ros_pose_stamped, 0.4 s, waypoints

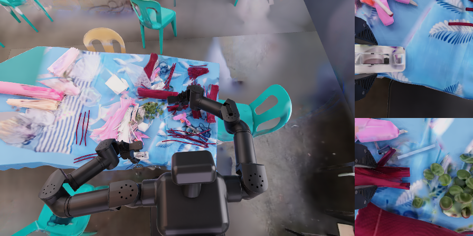R 591 13 25, 12 25 -96, 97 17 17, 30. L 242 301 41, 1 -20 -98, -100 -7 0, 51. Camera -11 46 1232, 39 -2 -92, -7 -100 -1
right_pose: {position: {x: 0.5908, y: 0.0130, z: 0.0254}, orientation: {x: -0.627, y: -0.766, z: -0.139, w: 0.033}}
right_gripper: {position: 0.0301}
left_pose: {position: {x: 0.2419, y: 0.3006, z: 0.0410}, orientation: {x: 0.727, y: -0.679, z: 0.074, w: 0.069}}
left_gripper: {position: 0.0508}

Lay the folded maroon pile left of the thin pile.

right_pose: {position: {x: 0.5900, y: 0.0131, z: 0.0206}, orientation: {x: -0.626, y: -0.767, z: -0.138, w: 0.033}}
right_gripper: {position: 0.0000}
left_pose: {position: {x: 0.2419, y: 0.3006, z: 0.0410}, orientation: {x: 0.728, y: -0.678, z: 0.075, w: 0.068}}
left_gripper: {position: 0.0087}
